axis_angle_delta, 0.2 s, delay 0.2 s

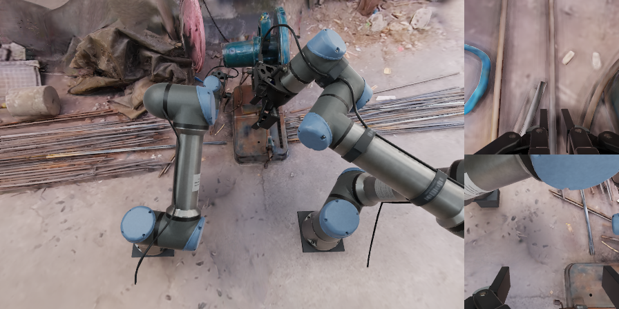R 281 -47 530, 0 50 -87, 100 -1 0, 87. L 768 64 39, 49 -11 -86, -22 -98 0, 15. Camera -196 35 1200, 46 -2 -89, -3 -100 1

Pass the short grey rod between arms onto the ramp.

right position: 0.0 0.0 0.0; gripper: 4.5
left position: 0.0 0.0 -0.4; rotation: 0.44 0.78 0.45 0.1; gripper: 1.5
